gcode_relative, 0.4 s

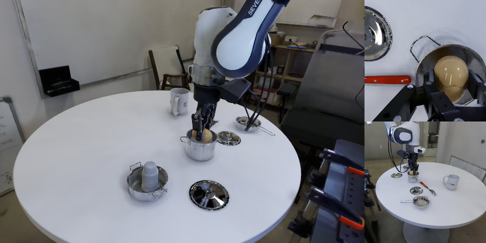R 519 36 72, -1 0 -100, -17 99 0, 44. Camera 228 539 414, 53 -71 -46, -79 -61 5

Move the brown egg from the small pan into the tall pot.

G91 G1 X-1.0 Y-0.2 Z-12.9 A0.0 B0.0 C0.0 S3.8
